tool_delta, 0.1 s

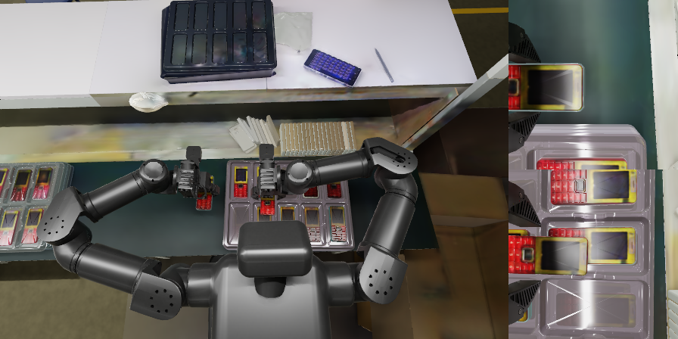R 45 1017 266, 0 100 0, 100 0 0, 68. L -194 1030 282, -1 100 0, 100 1 -2, 60. Camera 1144, 0 94 35, 100 1 0

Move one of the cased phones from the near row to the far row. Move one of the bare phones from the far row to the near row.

R503502500500500500501 L500500500500500500484
